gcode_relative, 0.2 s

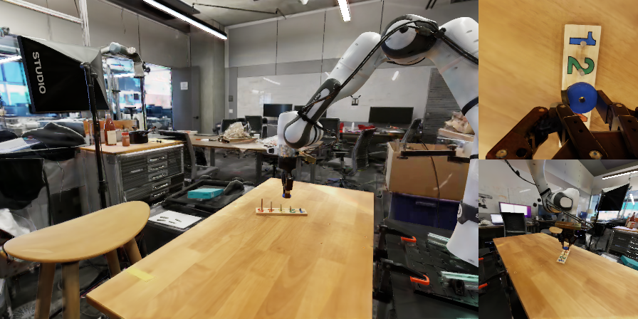R 584 -128 84, -1 -1 -100, -50 87 0, 37. Camera 263 828 432, 49 -85 -20, -86 -50 1

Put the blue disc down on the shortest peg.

G91 G1 X-11.6 Y-6.5 Z-4.2 A0.0 B0.0 C0.0 S0.0
